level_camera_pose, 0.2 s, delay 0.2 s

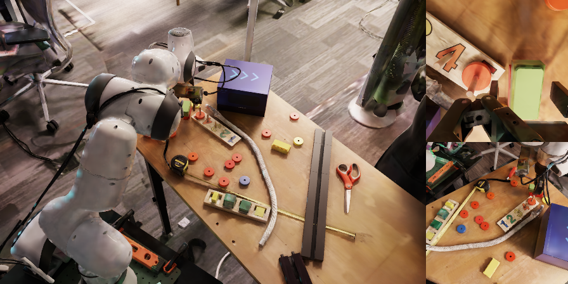R -107 1088 1052, 0 100 -3, -99 1 13, 58. Camera 1135, 0 78 63, 100 0 0
R473772513500600497401501513058

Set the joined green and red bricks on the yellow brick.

R473773514500600499401500513058
